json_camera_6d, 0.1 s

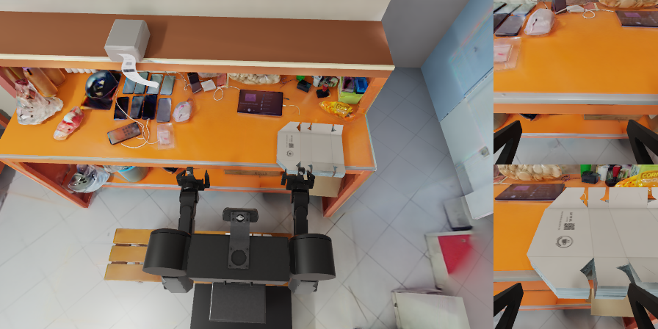R 234 35 1301, 6 -66 75, 100 6 -2, 99. L -241 37 1311, 2 -64 77, 100 2 -1, 99. Camera 1266, 0 -46 -89
{"right": {"position": [0.234, 0.035, 1.301], "rotation": [0.028, -0.746, -0.665, 0.998, 0.059, -0.025], "gripper": 0.099}, "left": {"position": [-0.241, 0.037, 1.311], "rotation": [0.005, -0.769, -0.639, 1.000, 0.017, -0.014], "gripper": 0.099}}

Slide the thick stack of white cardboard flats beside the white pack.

{"right": {"position": [0.246, 0.034, 1.299], "rotation": [0.028, -0.752, -0.658, 0.998, 0.053, -0.019], "gripper": 0.099}, "left": {"position": [-0.241, 0.037, 1.311], "rotation": [0.005, -0.769, -0.639, 1.000, 0.017, -0.014], "gripper": 0.099}}
